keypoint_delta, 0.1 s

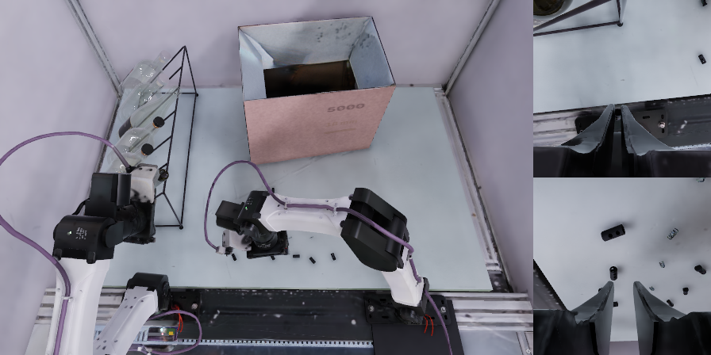R 20 912 325, 11 99 4, -5 -3 100, 19. L -279 749 316, 8 84 54, 99 0 -15, 6. Camera 954, -2 86 51, 100 3 0

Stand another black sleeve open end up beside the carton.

R510515495523495488524498497 L500499501494498505505498503
